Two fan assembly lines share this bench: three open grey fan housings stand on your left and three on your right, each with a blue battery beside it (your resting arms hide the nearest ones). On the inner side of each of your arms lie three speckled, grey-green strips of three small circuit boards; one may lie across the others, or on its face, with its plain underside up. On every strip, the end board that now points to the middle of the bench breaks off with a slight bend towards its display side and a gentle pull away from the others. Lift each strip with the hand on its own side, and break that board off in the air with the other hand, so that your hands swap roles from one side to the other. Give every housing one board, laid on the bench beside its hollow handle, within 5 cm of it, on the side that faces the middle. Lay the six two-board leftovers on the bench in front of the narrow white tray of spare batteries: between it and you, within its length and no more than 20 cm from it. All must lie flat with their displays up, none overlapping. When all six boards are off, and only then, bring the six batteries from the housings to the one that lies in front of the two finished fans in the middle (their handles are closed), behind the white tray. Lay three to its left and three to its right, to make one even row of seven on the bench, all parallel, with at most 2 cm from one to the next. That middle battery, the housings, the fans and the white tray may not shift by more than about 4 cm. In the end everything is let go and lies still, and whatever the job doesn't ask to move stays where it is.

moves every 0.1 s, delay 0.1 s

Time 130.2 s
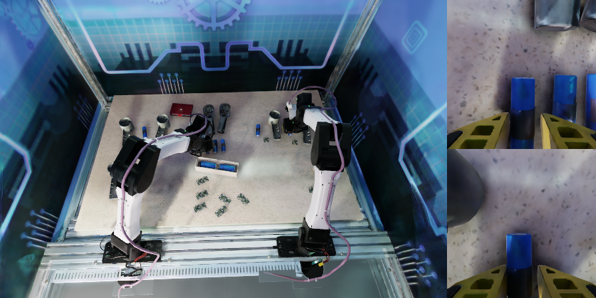C557 R576724421491591539598503517021 L482725395525587542595470506027

R500486489497500500493 L493449494497501502500
R500474479494500500493 L494437499501502500500
R498451473495502501493 L479443505503502501500
R497428470496503502490 L462456507503502503500
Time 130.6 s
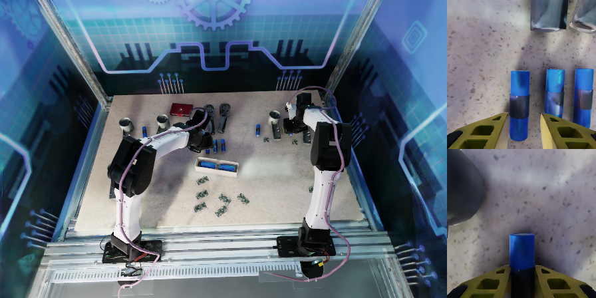C557 R576723418491593535598503517018 L481715394523589540596472507027

R477420478502505505490 L437470511500500507500
R457421486507507508490 L421476513499499510500
R435445491508507511490 L415477511498499511514
R422468491506507514490 L416475510499500511514
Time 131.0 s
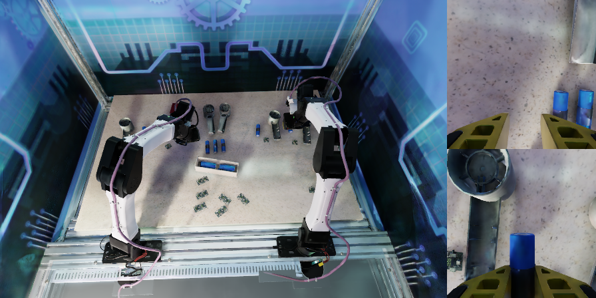C557 R568707414489592538599507513018 L463712399516590540597478512030

R421489486502508515490 L418472510499501510507
R423496487501508515490 L419471512500501510500
R423491491504508516490 L419468515501500510500
R422486495506508516490 L419471516501499511500
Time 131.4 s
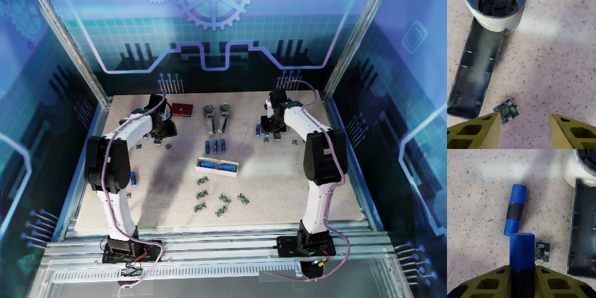C557 R539709406479591535598519509018 L432709404504592540598488518040

R423487496507507516490 L427486520500498511506
R425490497507506515490 L435503525499497511506
R442502498506504511490 L455519520496498509500
R458513498504502506490 L470523514495499506500
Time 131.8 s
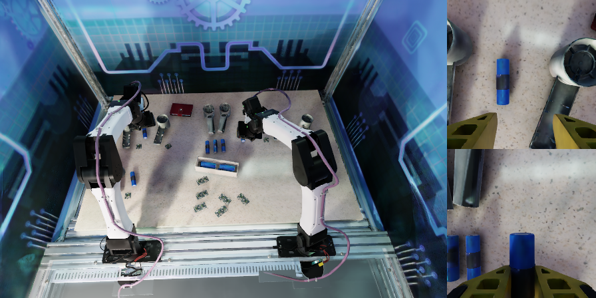C557 R513709401468587538595531509018 L410708413492591541597497525046

R476521498501502502490 L484510508497500504500
R488524497499501500490 L491496507
R496513499 L493489505
R499503503 L494490503
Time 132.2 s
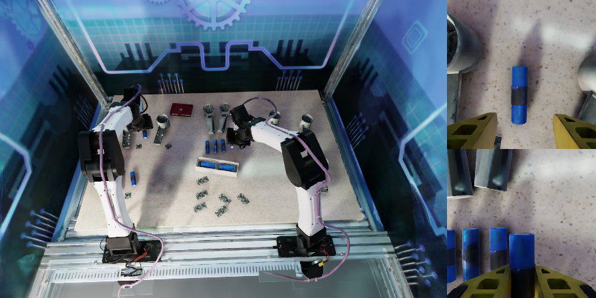C557 R507717398468588536595532508018 L408712414490592539597500526046

R498497505503501500490 L494492502
R498496505503501500490 L494492502
R499497504 L495493501
R500497504 L495497498
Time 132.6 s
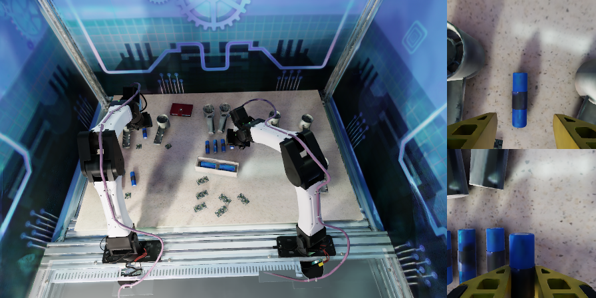C557 R507717398468587537595532507018 L407710416489591541597500525046

R500497503 L497501495
R500498502 L499502495
R500498501 L501502497
hold
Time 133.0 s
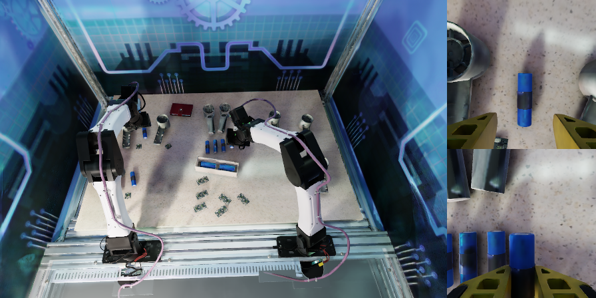C557 R507717399468587538595531507018 L406710414489591539597501525046

hold
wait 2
R501502501501500501490 L500510506502501499493
R502505502502500501490 L499520512504502499493
R501511501 L498530512503502499500
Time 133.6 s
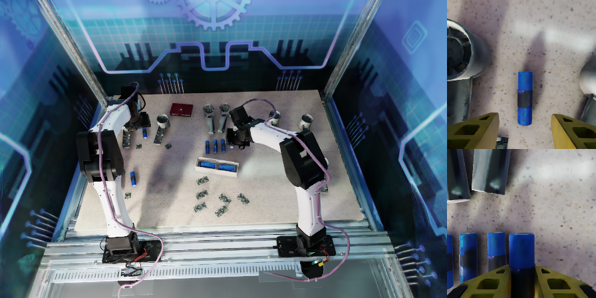C557 R507717399468586539595532508018 L406711415489591540597501525040

R500514501 L498538510
R498513501500500501490 L499538505
R497514500 L501534503501501499500
R498512498498500500490 L501525503
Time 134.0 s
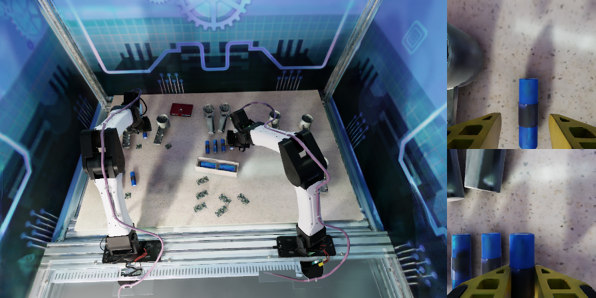C557 R507720399467586540594532508017 L405720415489592538597501524040

R499510497 L502519503501501499500
R499507497 L502513502
R499506497 L502510502
R499506497 L502509502
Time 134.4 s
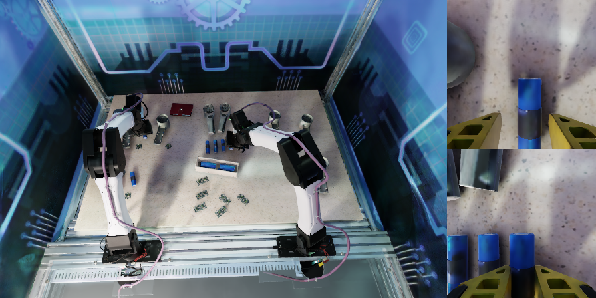C557 R506721399467586540594532507017 L405724415489592538597502524040

R500506497 L502508502
R500506498 L502508501
R500505498 L502507500
R500502499499499500514 L502505500500500498494
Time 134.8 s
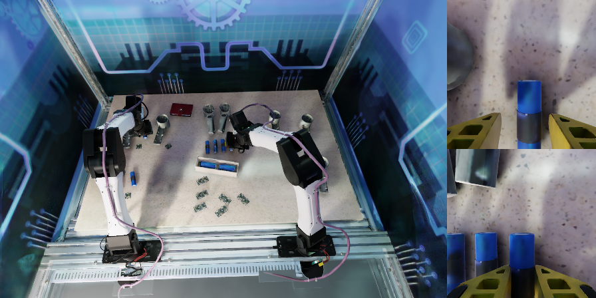C557 R506723399468586539595532507017 L405726415489592538597502524040

L501502501500500499494
R501498500 L501501500500500499492
R503498500500499500494 L501501499500500499495
R505494496498499499500 L501501499500500499493
